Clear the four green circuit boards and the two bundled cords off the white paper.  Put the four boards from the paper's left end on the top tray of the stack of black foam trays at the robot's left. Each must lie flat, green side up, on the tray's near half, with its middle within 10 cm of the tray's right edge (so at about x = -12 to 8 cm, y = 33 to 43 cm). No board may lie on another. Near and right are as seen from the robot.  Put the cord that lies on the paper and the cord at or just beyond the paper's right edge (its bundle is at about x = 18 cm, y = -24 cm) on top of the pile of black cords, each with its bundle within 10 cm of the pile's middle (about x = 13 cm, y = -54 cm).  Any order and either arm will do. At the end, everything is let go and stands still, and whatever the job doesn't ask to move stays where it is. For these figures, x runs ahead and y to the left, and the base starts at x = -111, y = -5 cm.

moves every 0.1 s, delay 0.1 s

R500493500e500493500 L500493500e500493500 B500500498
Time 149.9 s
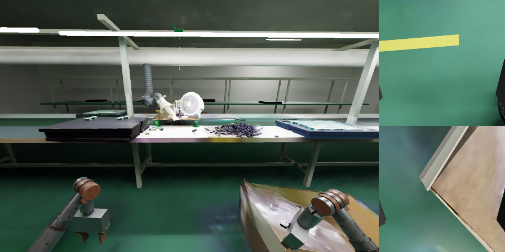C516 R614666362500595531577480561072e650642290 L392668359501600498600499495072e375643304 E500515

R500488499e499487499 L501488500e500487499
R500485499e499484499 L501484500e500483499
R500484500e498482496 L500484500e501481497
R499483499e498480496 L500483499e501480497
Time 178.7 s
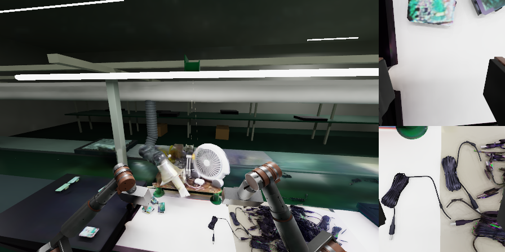C514 R556629376507584553599500488072e593628315 L443647391503594534600500493056e395625324 E500515

L540517521507472500500
L529516515506483501500
L522517509504493501500
L514514506502497500500
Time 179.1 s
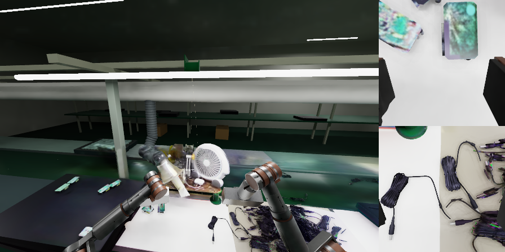C514 R556629376507584553599500488072e593628315 L457654397492591541598499521056e412625323 E500515

L508510503
L504504501e498496504
Le496496505
hold
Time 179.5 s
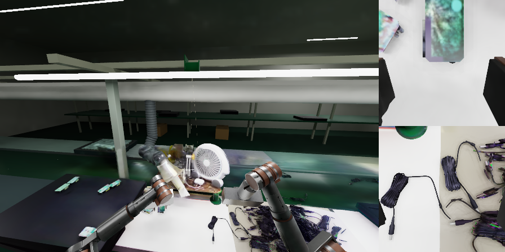C514 R556629376507584553599500488072e593628315 L460657397492591541598499521056e413624323 E500515

hold
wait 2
L500503502
L501506503
L501513506499499501500
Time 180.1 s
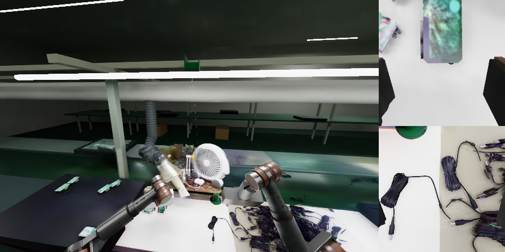C514 R556629376507584553599500488072e593628315 L460658398492591541598499521056e413624323 E500515

L501518509
L499521509e494498503
L498520509e492498504
L497515507
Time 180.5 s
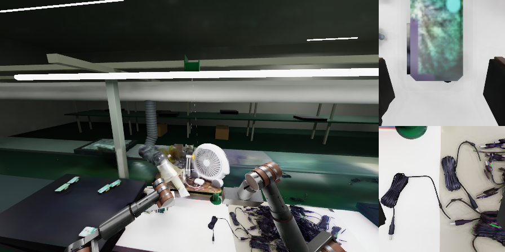C514 R556629376507584553599500488072e593628315 L461666402491591541598500522056e412623324 E500515

L498509504
L499504501500500500460
L499501500500500500460
L500500500500500500461
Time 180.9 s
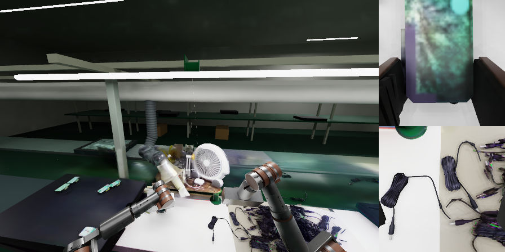C514 R556629376507584553599500488072e593628315 L460668404491591541597500522039e412623324 E500515

L500499500500500500462
L500500500500500500462
hold
L500494497
L499489494
